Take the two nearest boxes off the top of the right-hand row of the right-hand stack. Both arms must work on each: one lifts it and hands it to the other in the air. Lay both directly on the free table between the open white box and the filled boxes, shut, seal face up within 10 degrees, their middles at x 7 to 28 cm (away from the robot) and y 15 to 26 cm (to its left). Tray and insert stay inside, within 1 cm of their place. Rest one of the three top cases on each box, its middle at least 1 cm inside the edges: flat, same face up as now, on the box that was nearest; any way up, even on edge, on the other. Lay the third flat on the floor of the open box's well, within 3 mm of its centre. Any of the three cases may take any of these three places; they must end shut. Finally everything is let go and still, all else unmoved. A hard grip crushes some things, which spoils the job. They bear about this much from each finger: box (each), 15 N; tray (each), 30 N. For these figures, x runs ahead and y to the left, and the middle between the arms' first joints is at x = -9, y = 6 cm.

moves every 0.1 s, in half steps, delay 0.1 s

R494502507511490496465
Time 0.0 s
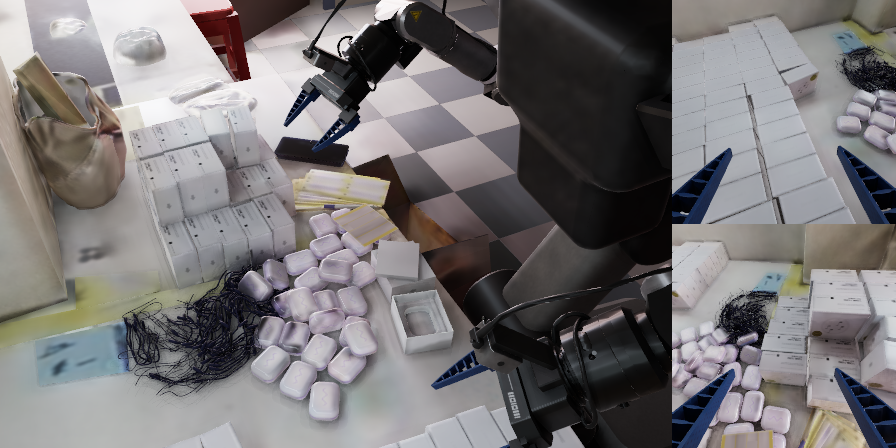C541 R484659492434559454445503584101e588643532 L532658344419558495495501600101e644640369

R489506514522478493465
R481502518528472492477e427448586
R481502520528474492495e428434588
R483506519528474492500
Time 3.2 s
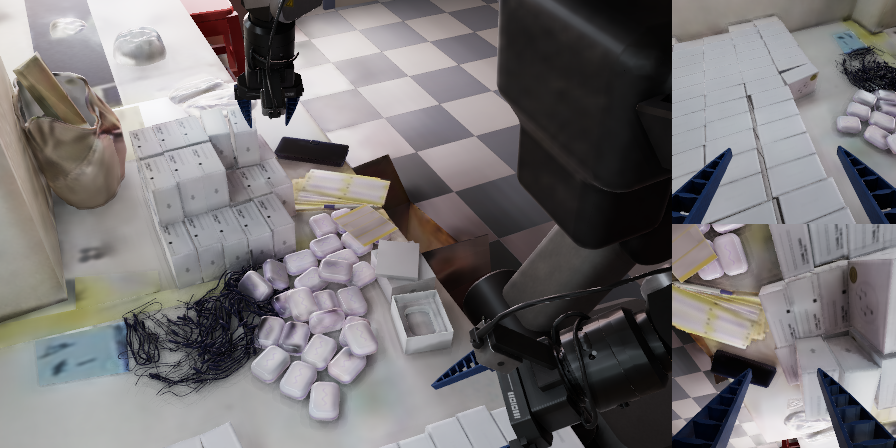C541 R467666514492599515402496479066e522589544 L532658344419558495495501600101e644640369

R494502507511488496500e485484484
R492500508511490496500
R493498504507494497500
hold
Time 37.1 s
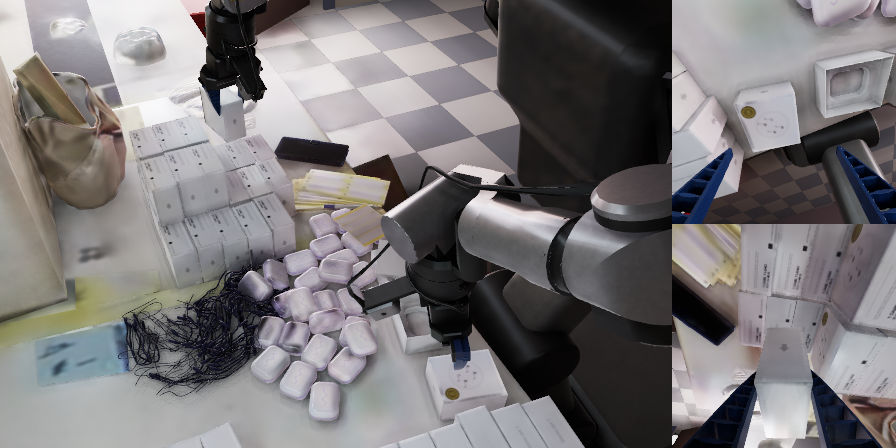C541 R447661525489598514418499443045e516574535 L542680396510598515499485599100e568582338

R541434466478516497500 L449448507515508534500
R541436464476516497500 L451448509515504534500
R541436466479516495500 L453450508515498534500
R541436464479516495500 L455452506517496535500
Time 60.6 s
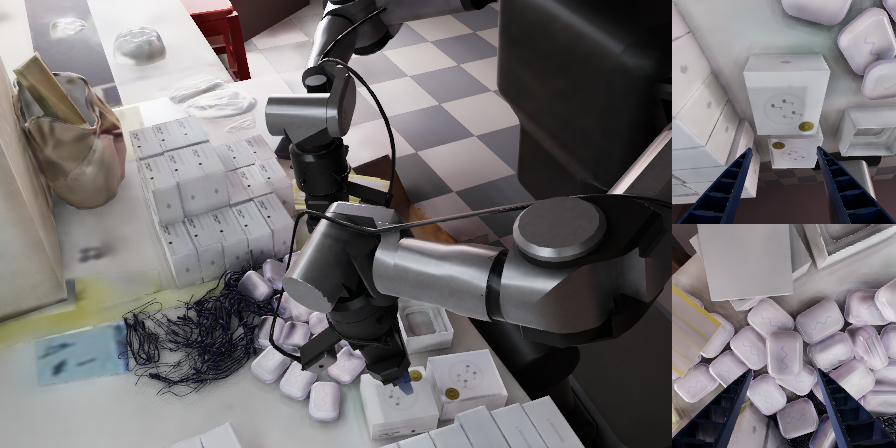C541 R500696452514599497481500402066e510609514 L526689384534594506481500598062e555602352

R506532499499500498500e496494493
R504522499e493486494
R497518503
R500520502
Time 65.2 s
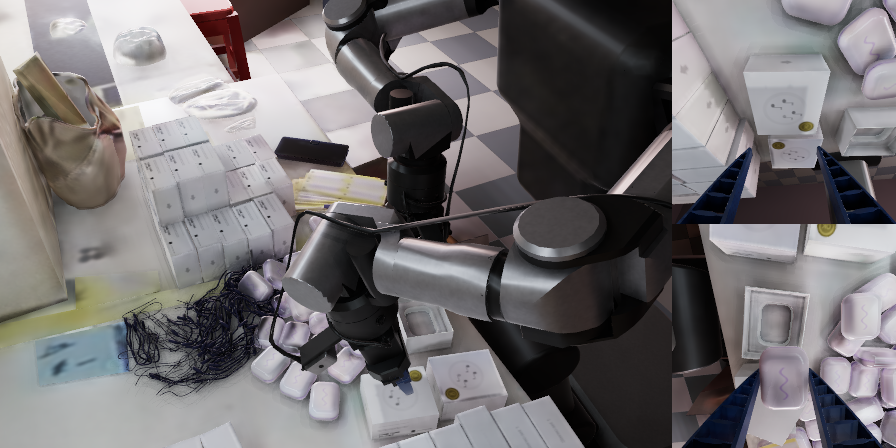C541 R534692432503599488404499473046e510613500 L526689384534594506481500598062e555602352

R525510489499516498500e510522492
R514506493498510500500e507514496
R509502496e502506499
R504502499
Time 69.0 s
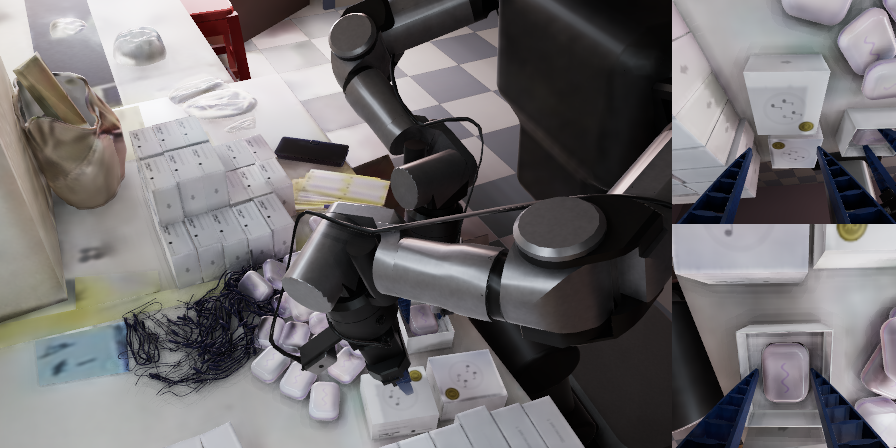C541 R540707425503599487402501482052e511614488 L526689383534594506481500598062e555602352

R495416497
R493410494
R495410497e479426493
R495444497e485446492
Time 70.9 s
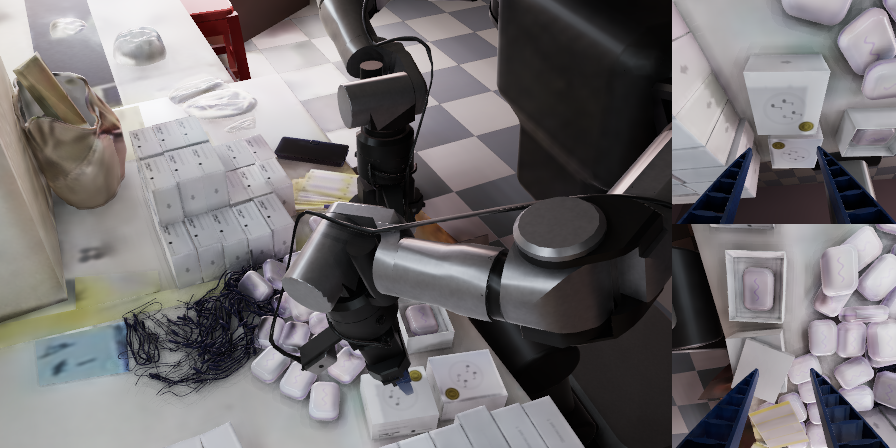C541 R521684447507599492404505474052e506592511 L526689383534594506481500598062e555602352

R445478594499500496500e531460596
R451474595497500497500e538458593
R454470592494498499500e547458589
R460470591494498501500e551458582
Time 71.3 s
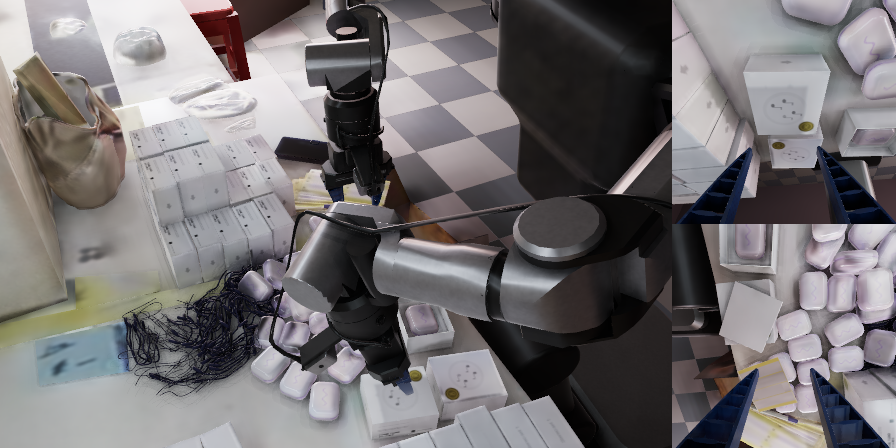C541 R511680465510599490405507471052e512584530 L526689383534594506481500598062e555602352

R466468584495500503500e553458572
R472468578495500505500e555462562
R476470566495500505500e554466552
R482474559495502505500e548468542
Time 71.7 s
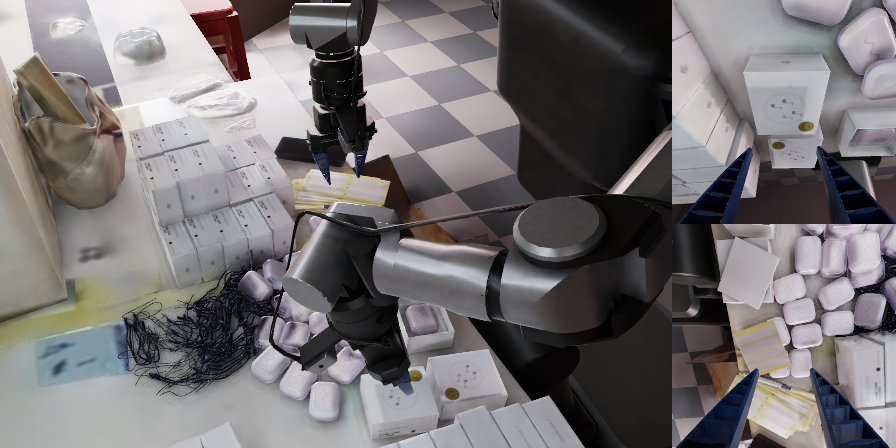C541 R504673482508599487405504468052e523576544 L526689383534594506481500598062e555602352

R485478548495500505500e542474532
R489482537e532482522
R495488519e518490512
R498496508e507496506
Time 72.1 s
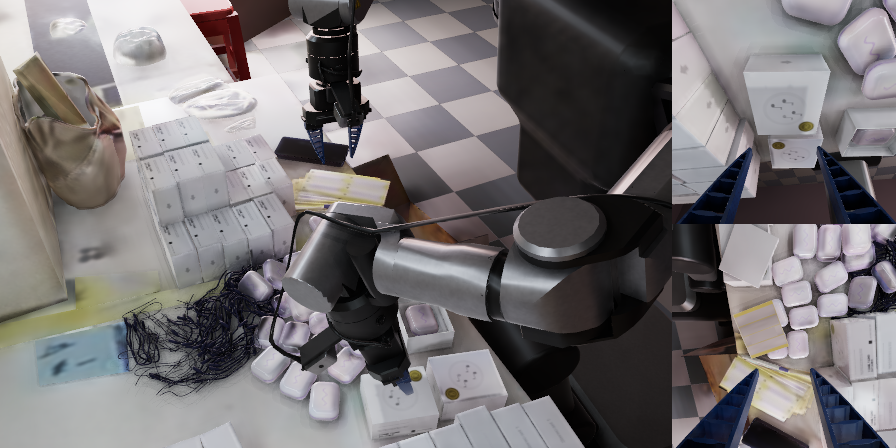C541 R501669490506598484405500468052e530572550 L526689383534594506481500598062e555602352

hold
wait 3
L497500503502504500500e498500501
L491504512503518505500e494500507
L482510525506538512500e489500514
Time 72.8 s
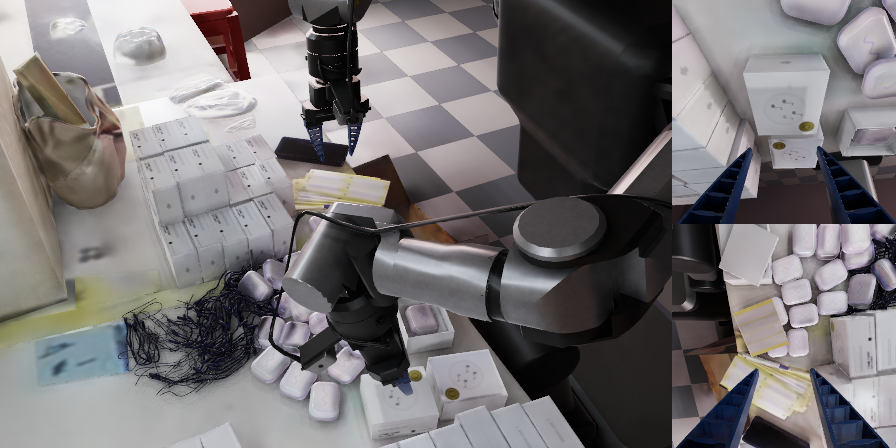C541 R501669491506599484405500468052e531571550 L526689384533594506484499599062e555602352

L472512539510556517500e485500521
L467512546512568519500e482500525
L465512555511576521500e479500530
L464512566509582523500e478500532
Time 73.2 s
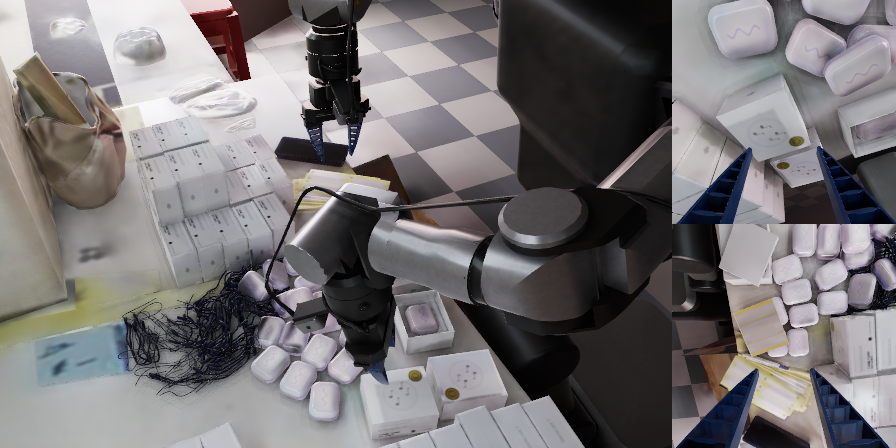C541 R501669491506599484405500468052e531571550 L520692391523597501526493596062e552602356

L463510569509584523500e480500534
L467506570510582521500e480500532
L472504567506574518500e483498531
L480502561505564515500e485498527
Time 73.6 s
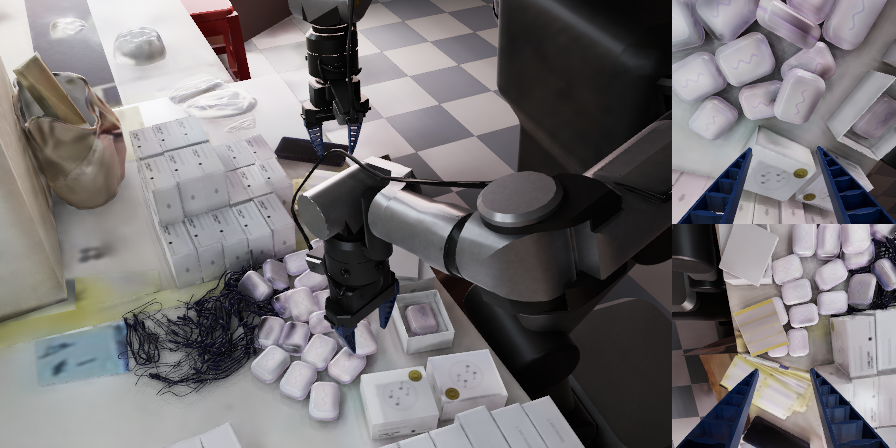C541 R501669491506599484405500468052e531571550 L513694404507600499576495564062e549602362

L486500550504548511500e489498520
L491500529503528507500e493500513
L497500514501512502500e497500505
L499500504
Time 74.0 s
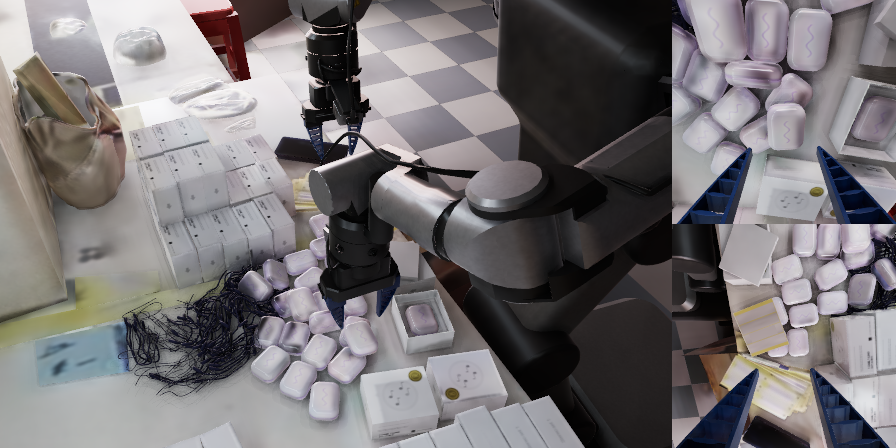C541 R501669491506599484405500468052e531571550 L511694412500600500592500540062e547602365

hold
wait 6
L502512500500502502500
L502524500
L506530501
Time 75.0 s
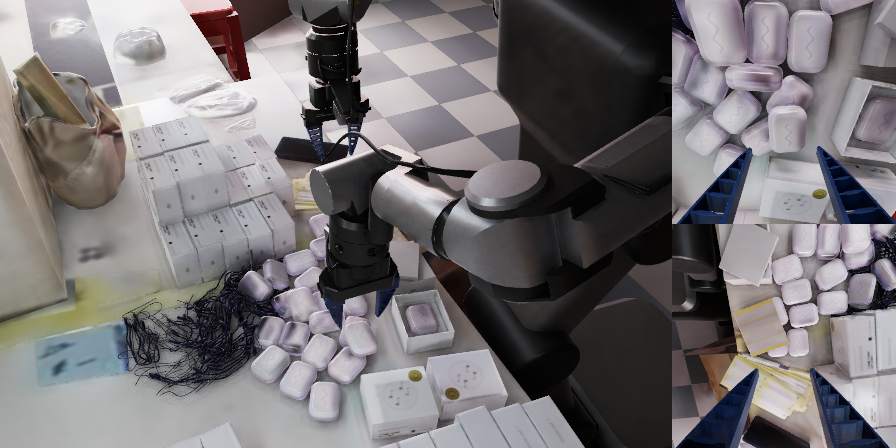C541 R501669491506599484405500468052e531571550 L510696412499600500593501538062e547602366

L506532501500500502500
L504526501e500500502
L504524501e497500503
L499524498
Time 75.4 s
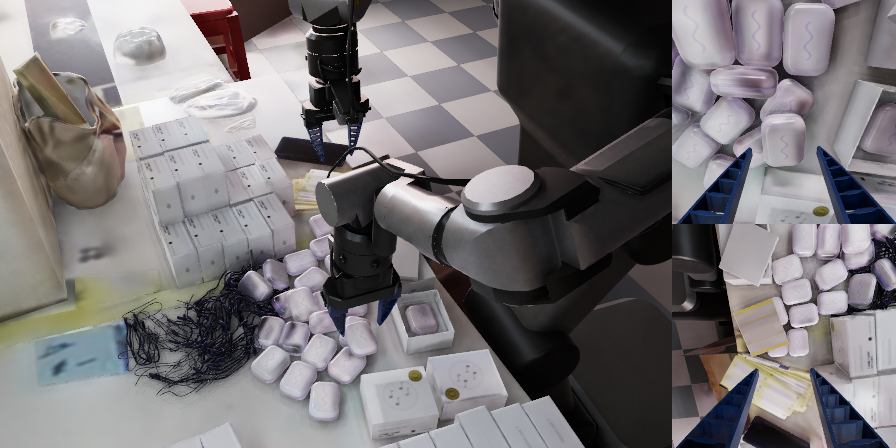C541 R501669491506599484405500468052e531571550 L511701413498600500593502538062e547604367

L500528500
L504530499
L502522500
L502516499
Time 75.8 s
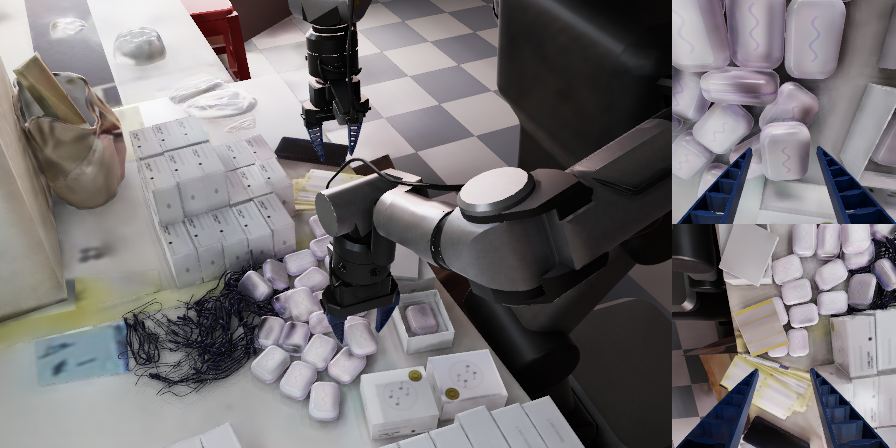C541 R501669491506599484405500468052e531571550 L511706413498600499593502538062e547606368

L502508500502502500494
L502506499500502500494
L502502499500500500489
L502502499500498500489
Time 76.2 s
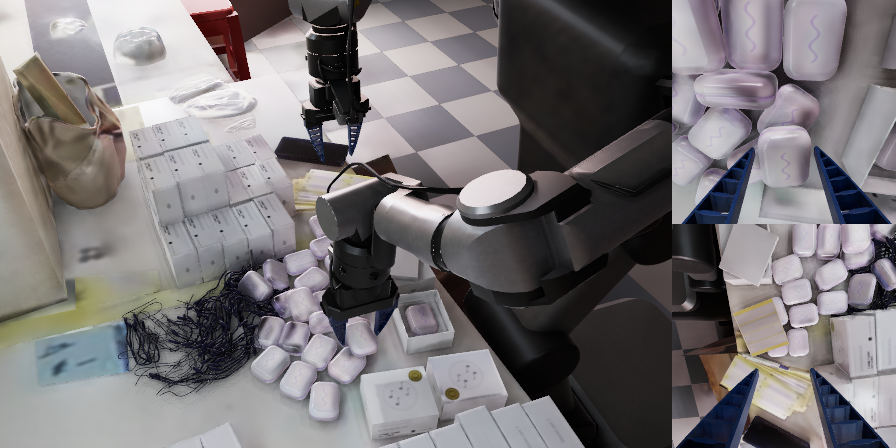C541 R501669491506599484405500468052e531571550 L511707413498600500593502537055e547607369

L502502499500498500489
L500502498500500500489
L500502498500500500489
L500502498500500500494
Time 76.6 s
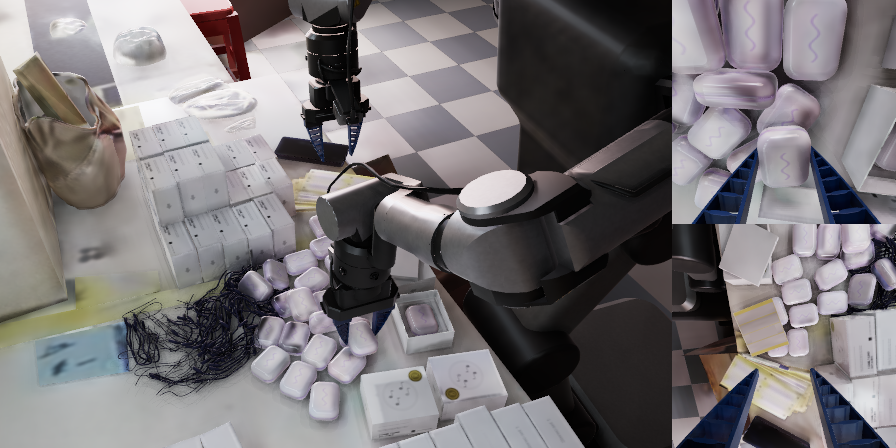C541 R501669491506599484405500468052e531571550 L511707413498600500593502537046e547607368

L500502498500500500494
L500466498500500500494
L500430498500500500504
L493408503
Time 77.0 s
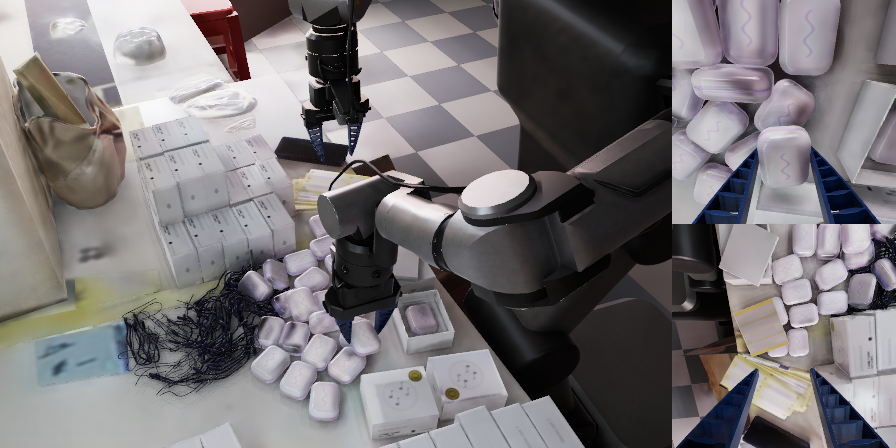C541 R501669491506599484405500468052e531571550 L512703412498600500593502537046e547605367

L493408503
L494444501
L494480501e496476501
Le495488503
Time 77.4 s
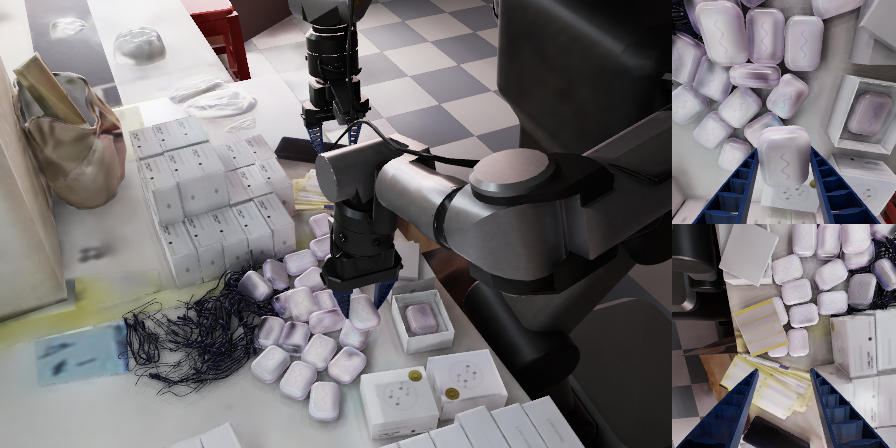C541 R501669491506599484405500468052e531571550 L511690413498600500593502537046e546597364

L496496499
L496496501
L498496501
hold
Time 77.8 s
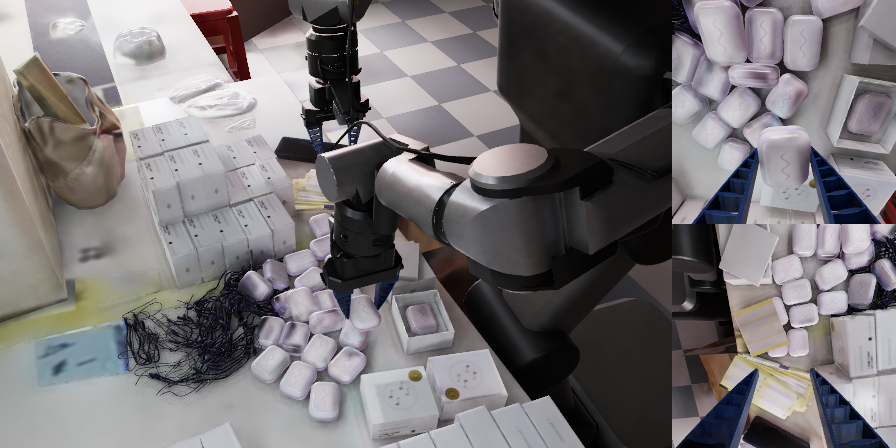C541 R501669491506599484405500468052e531571550 L511690412498600500593502537046e546596364

hold
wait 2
L505502495e503500497
L519506482e508500481
L538512462496500499500e519502463
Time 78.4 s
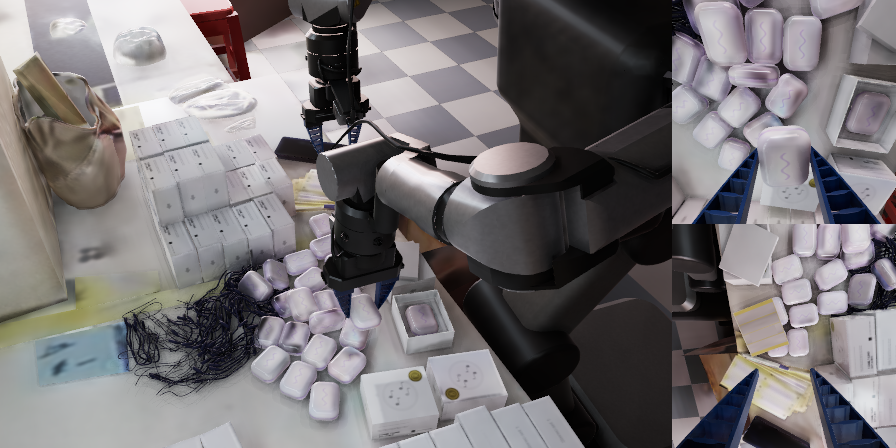C541 R501669491506599484405500468052e531571550 L512690412497600500593502537046e547596363

L561516449e530504450
L581516443497500497500e541502438
L594514442e548500433
L604512448e554498435
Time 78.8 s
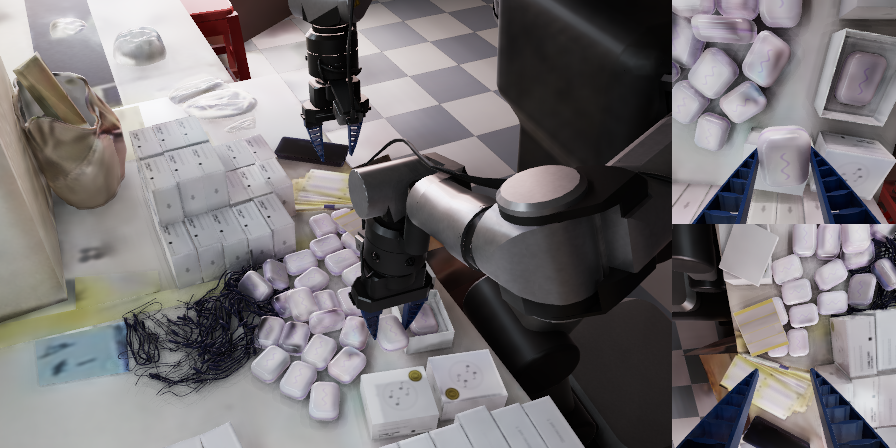C541 R501669491506599484405500468052e531571550 L524692402498600498593503537046e553595353

L609506456e558496437
L606500467503502497500e556496445
L594496477503500495500e552494455
L573494484503500497500e541496466
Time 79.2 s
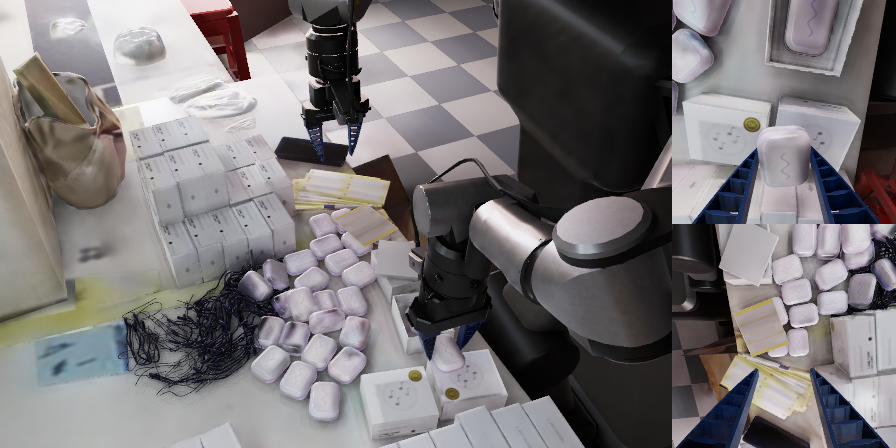C541 R501669491506599484405500468052e531571550 L545692394499600498593502537046e563594342

L545496492502500499500e527496480
L521500497e512498491
L504502499
hold
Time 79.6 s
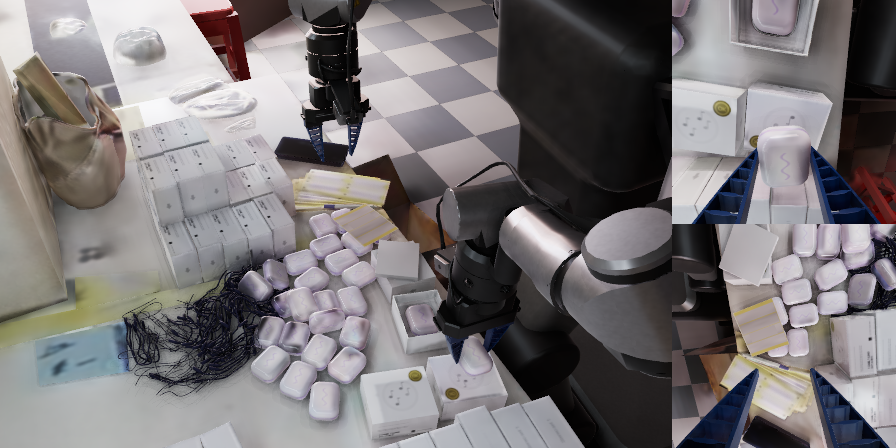C541 R501669491506599484405500468052e531571550 L552691393500600500593500537046e568594338

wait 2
L502514499499500498500
L502524499497500495500
L501530502497500493500
L501524502
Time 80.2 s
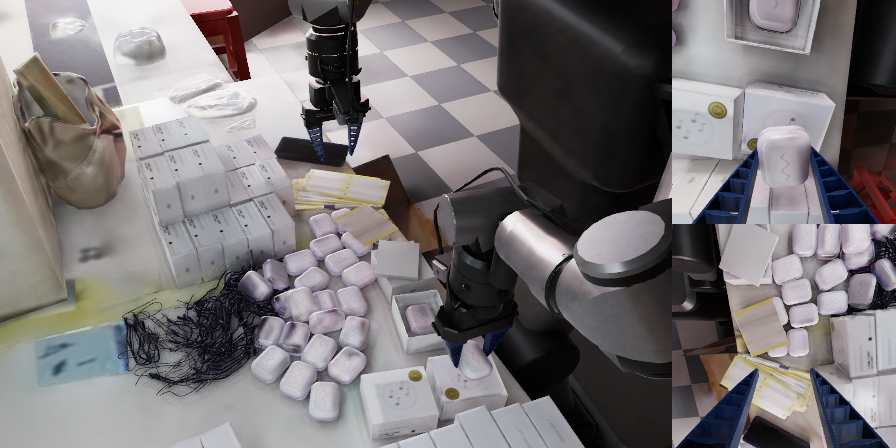C541 R501669491506599484405500468052e531571550 L552694392502600498593499537046e567596339

L503524503499500496500
L501528502499502496500e482508516
L501518502e485502513
L500512500
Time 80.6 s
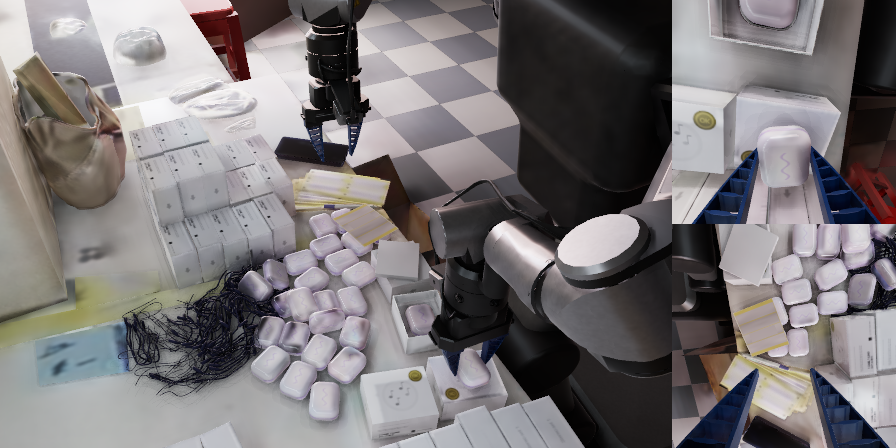C541 R501669491506599484405500468052e531571550 L553699393505600498593496537046e565598341

L500514502
L500512502500500500516
L501504502500500500516
L501500502500500500511
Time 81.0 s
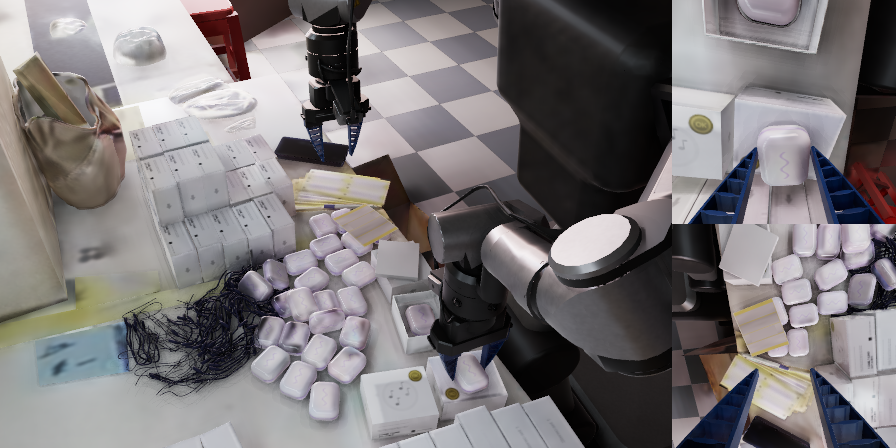C541 R501669491506599484405500468052e531571550 L552701392505600497593497537055e564599342

hold
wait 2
L501472502
L501442502
L492414498
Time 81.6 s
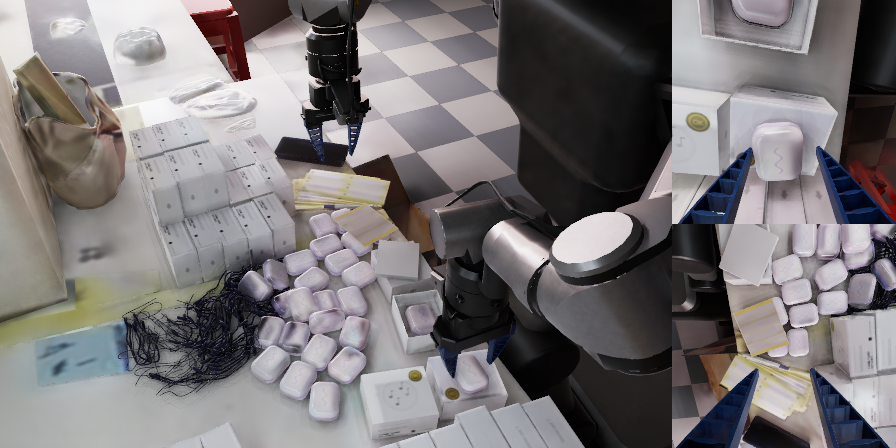C541 R501669491506599484405500468052e531571550 L554696393506600497593496537061e564595341

L492402498
L490438498
L490478500e496476501
Le495488503
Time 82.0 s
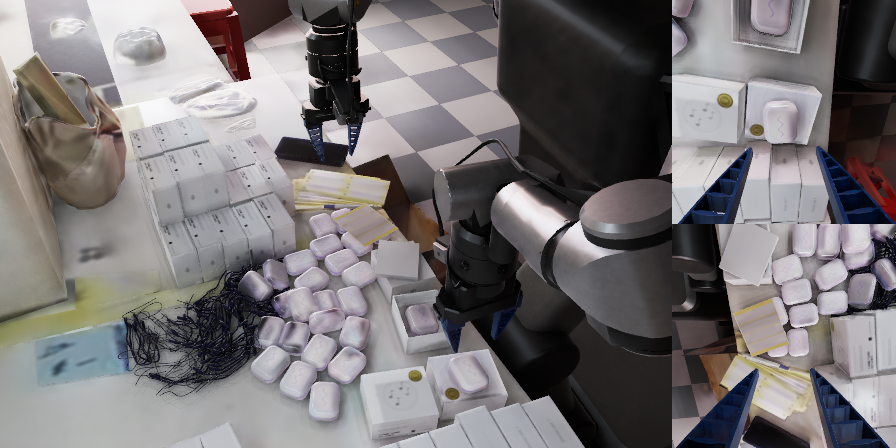C541 R501669491506599484405500468052e531571550 L553684393505600497593496537061e565588340

hold
hold
hold
L494502501e497500503
L480506508e492504506
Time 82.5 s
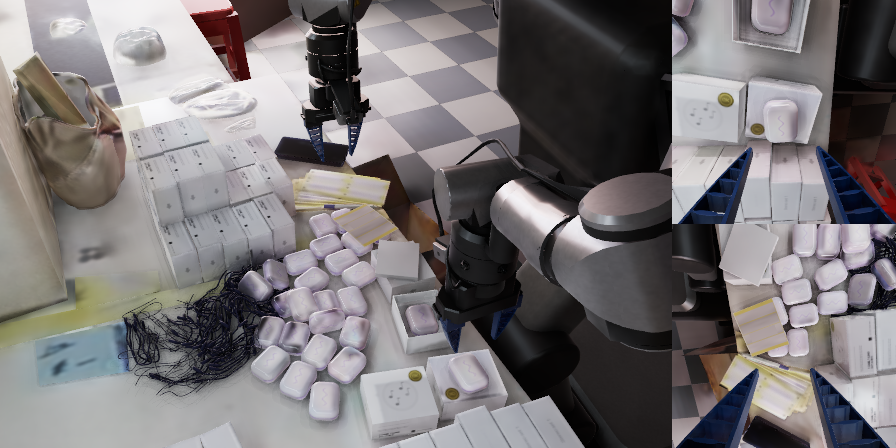C541 R501669491506599484405500468052e531571550 L552684393505600497593497537061e564587341

L463510518504502501500e485512513
L445514526508502502500e479516518
L430520535510502502500e476522523
L416522542511502505500e470528530
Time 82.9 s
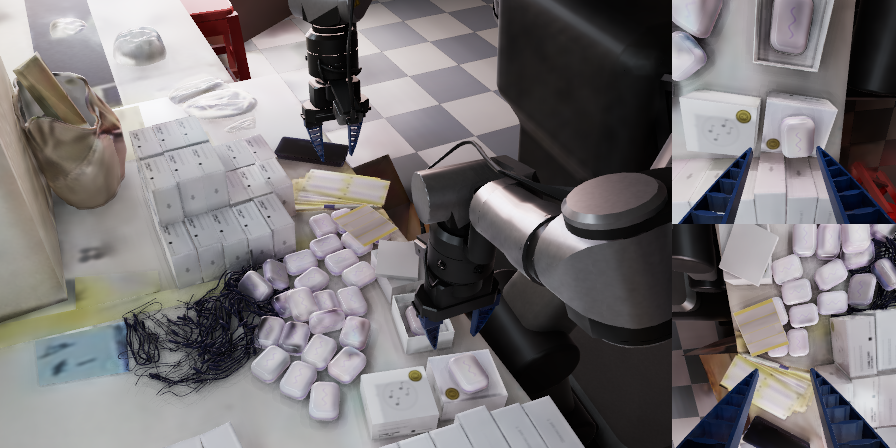C541 R501669491506599484405500468052e531571550 L541687398503600501594496535061e560590344

L408524550513502505500e469530536
L403522555515500506500e468534540
L400520559517500506500e469536544
L398520560519500506500e471536547
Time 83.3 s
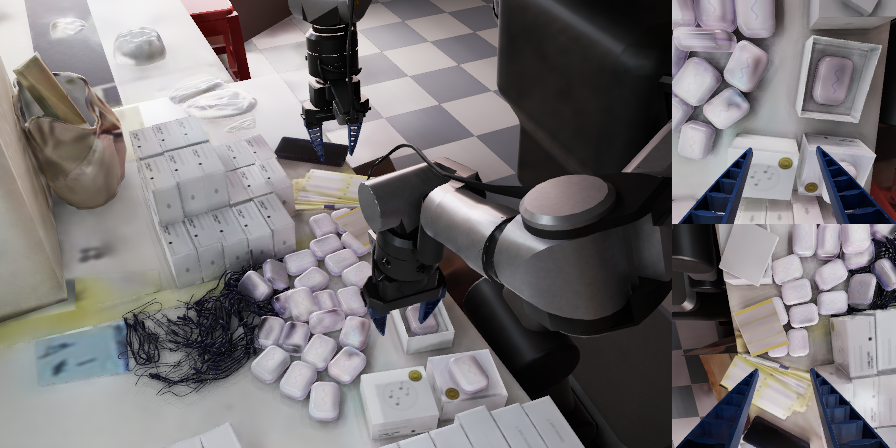C541 R501669491506599484405500468052e531571550 L524691407500599510594497533061e555595350

L400518559519498508500e472536549
L407516556517496508500e476534550
L414514554517496508500e478534550
L423514550517496508500e482532549
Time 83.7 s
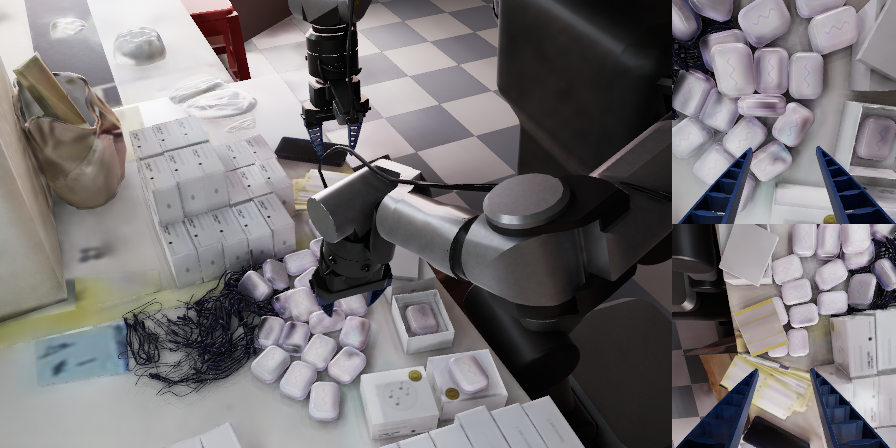C541 R501669491506599484405500468052e531571550 L502694420493597524594498534061e549602361

L433514542515496506500e486528544
L445512534511496505500e489524540
L457510527509496504500e492520533
L471508520507498504500e495514523
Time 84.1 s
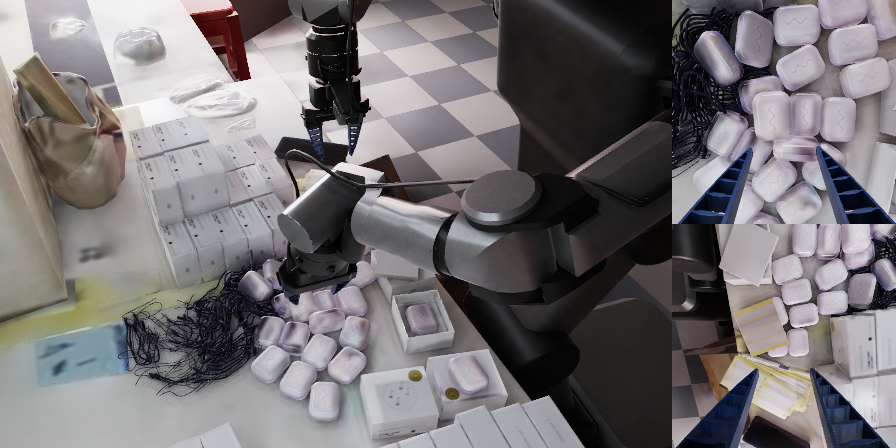C541 R501669491506599484405500468052e531571550 L490696427488594532593499536061e547607369

L483506510e497508514
L495504505e499504506
hold
hold
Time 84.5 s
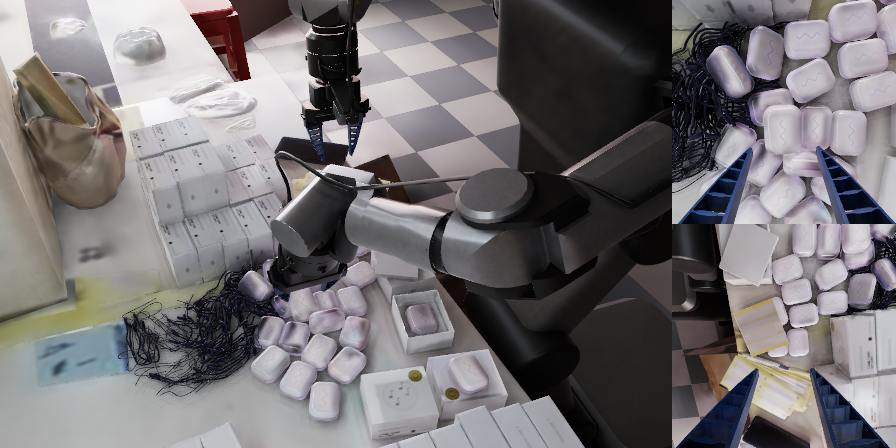C541 R501669491506599484405500468052e531571550 L487696428487593533593500537061e546608371

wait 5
L497512505
L494522509500498500500
L495528511
L494524507498498500500
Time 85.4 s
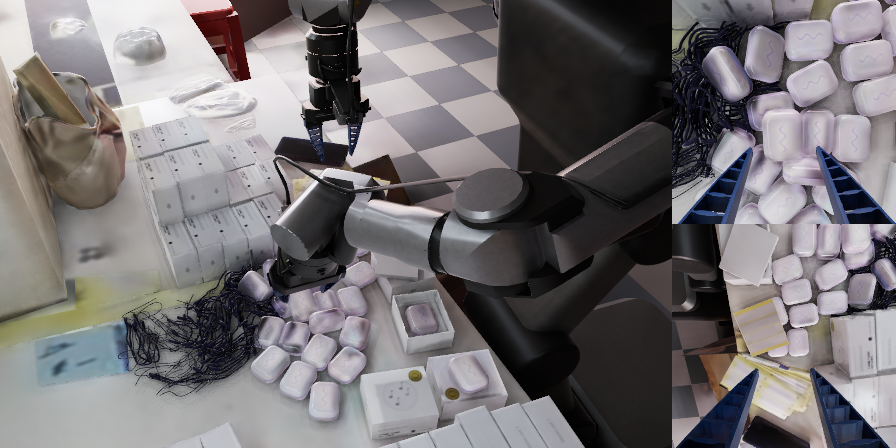C541 R501669491506599484405500468052e531571550 L487700430487593534593500537061e546610374

L496524507
L496524507
L496528507
L496526507
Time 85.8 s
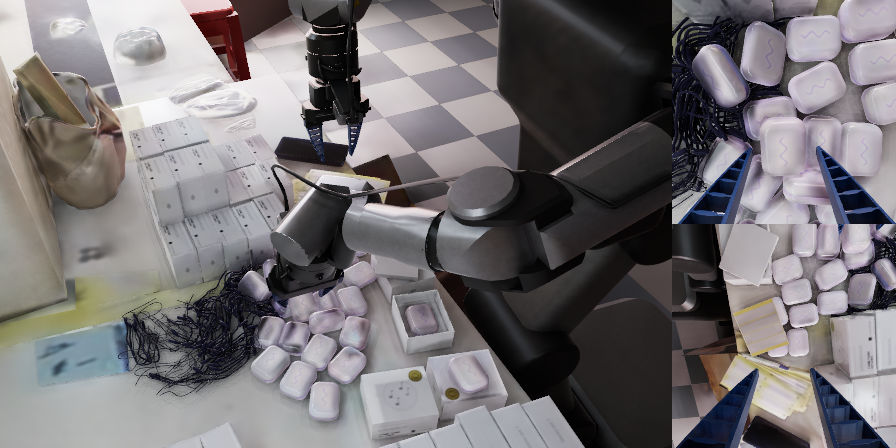C541 R501669491506599484405500468052e531571550 L486705431487594533593500538061e546613379

L499520506
L499512504
L500506502500500500494
L500502502500500500494
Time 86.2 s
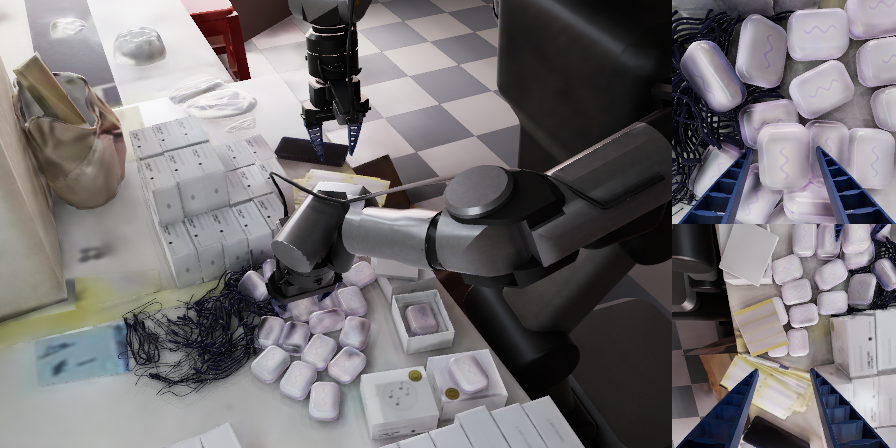C541 R501669491506599484405500468052e531571550 L485708432487594533593500538060e546615382

L500500500500500500489
L500500500500500500489
L500500500500500500489
L500500500500500500489
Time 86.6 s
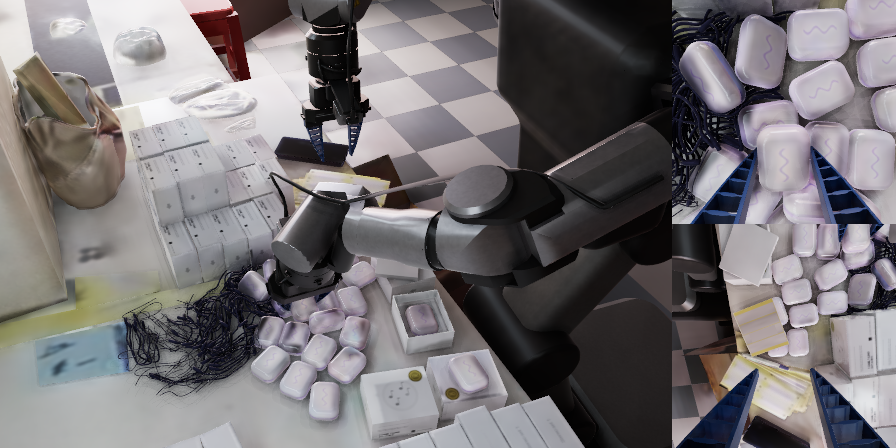C541 R501669491506599484405500468052e531571550 L485708432487594533593500538046e546615382

L500500500500500500489
L500500500500500500494
L500500500500500500494
L500464500500500500494
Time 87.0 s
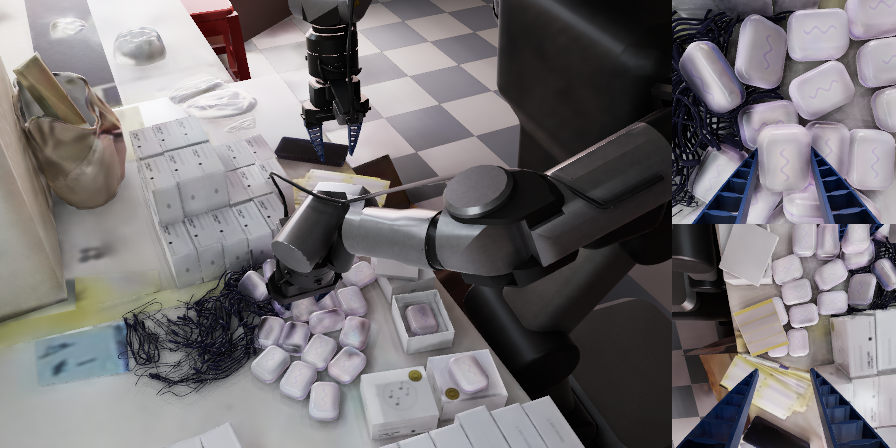C541 R501669491506599484405500468052e531571550 L485708432487594533593500538046e546614381

L500430500500500500504
L491408496
L491408496
L494444499
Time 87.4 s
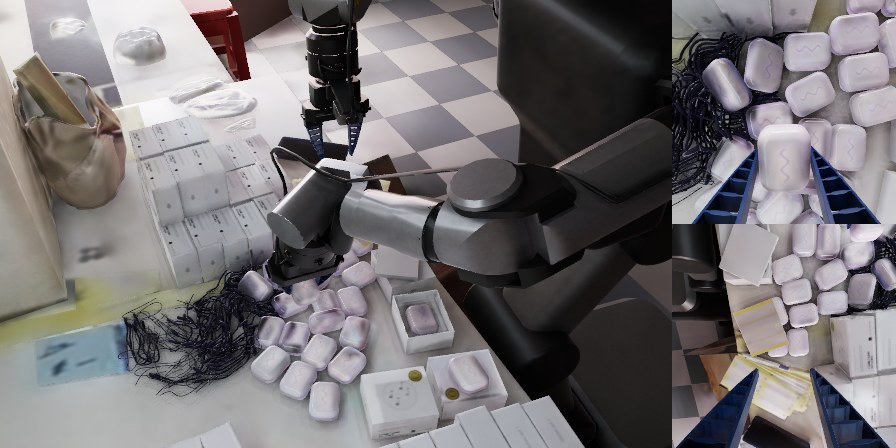C541 R501669491506599484405500468052e531571550 L486695433488594533593499538046e545608376

L494478499
L499498496
L497498495
L497498495
L499498498
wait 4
L502500492e501498494
L511502472496500501500e507496477
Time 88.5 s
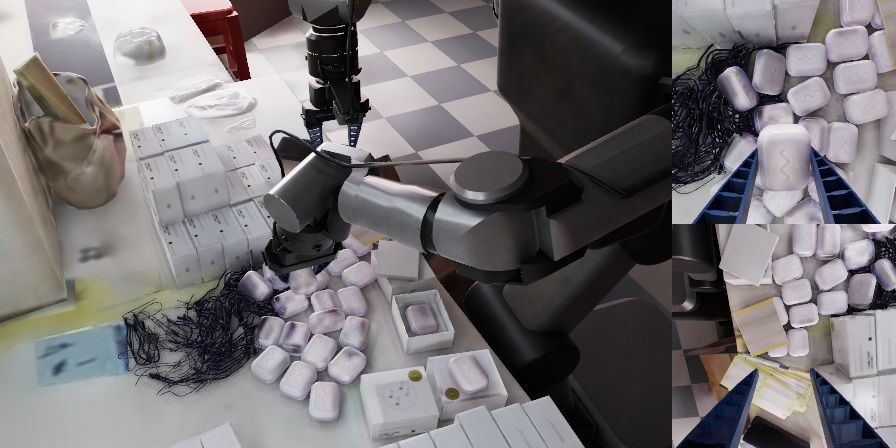C541 R501669491506599484405500468052e531571550 L485690432487594533593500538046e544605373

L521504443492500500500e515492454
L537508418490500498500e525490436
L555510398488500497500e535486420
L571512389487500495500e547482412
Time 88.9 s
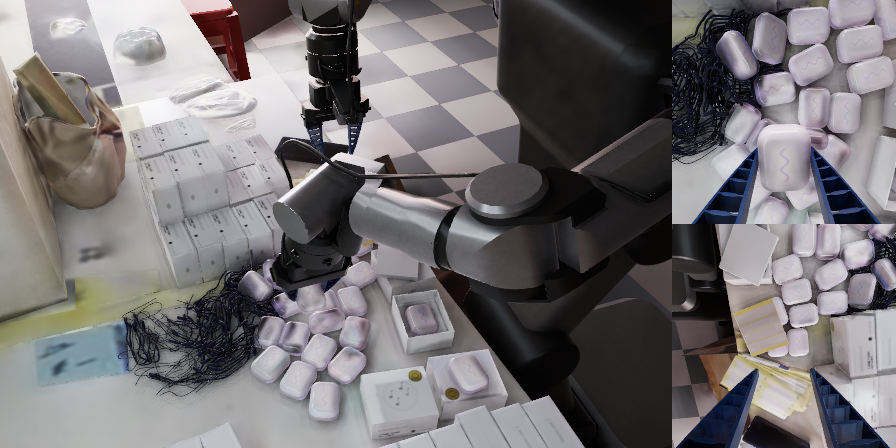C541 R501669491506599484405500468052e531571550 L491691420487595527593502537046e548603364

L586510387487500493500e555480412
L597508391487500493500e563476414
L603506401487500493500e566474421
L602504417489500493500e564474435
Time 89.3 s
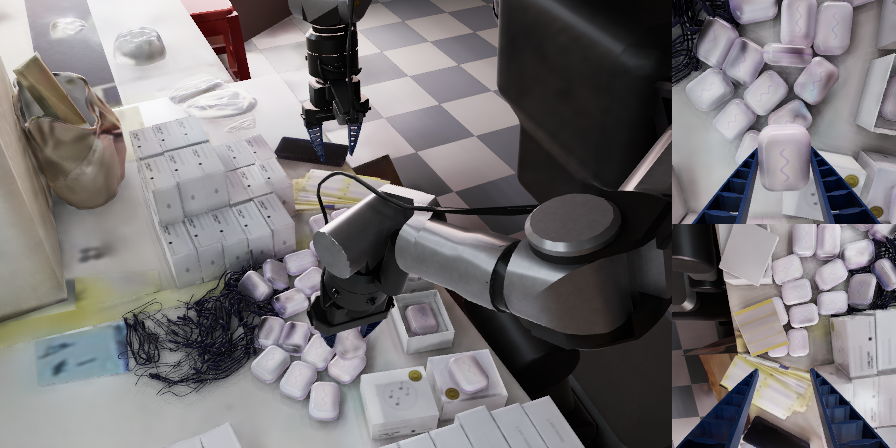C541 R501669491506599484405500468052e531571550 L510692395491598517593502537046e560597346

L590500433494498492500e557478448
L573498453496498493500e545482463
L545500474e528490478
L521502490e512498493
